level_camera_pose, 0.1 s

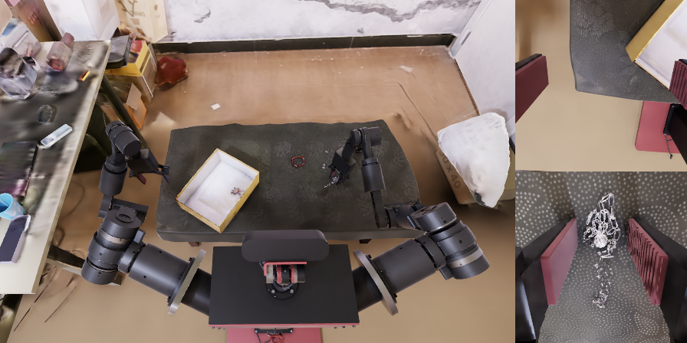R 348 1312 668, 0 100 2, 57 1 -82, 38. L -433 1082 548, 2 100 2, 100 -2 5, 86. Camera 1327, -2 88 48, 100 2 0
R587828417500600502557501418038 L392770387502600502600498505086

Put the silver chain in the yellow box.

R587828417500600501557501418040
